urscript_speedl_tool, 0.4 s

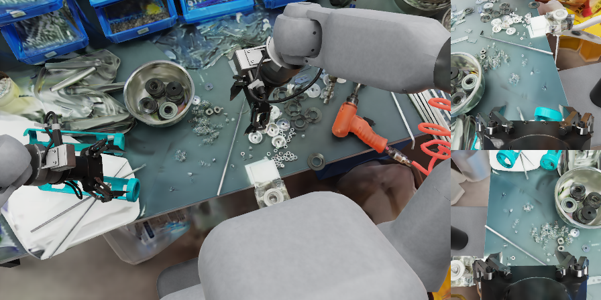R 29 912 385, -33 94 -12, -33 0 94, 88. L -221 958 269, 55 82 17, 14 11 -98, 88. Camera 1076, 0 95 32, 100 0 0

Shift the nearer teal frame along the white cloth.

speedl(in_tool([0.000, 0.000, 0.000, 0.00, 0.00, 0.00]), a=5) # right
rq_move(0) # right
speedl(in_tool([-0.106, 0.014, -0.042, -0.33, -0.59, 0.31]), a=5) # left
rq_move(0) # left
